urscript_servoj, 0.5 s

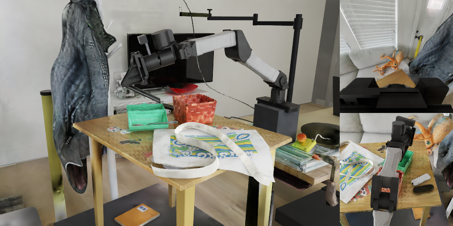R joints -4 150 140 -7 17 6, 709 -92 152, 89 -35 -29, -37 -93 -1, 34. Camera 1140 924 367, -50 -82 -28, -85 52 0
servoj([-0.0641, 2.6214, 2.4397, -0.1288, 0.3014, 0.1041])
rq_move(136)

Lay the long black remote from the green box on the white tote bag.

servoj([0.0456, 2.4214, 2.2853, -0.2411, 0.2269, 0.0661])
rq_move(255)
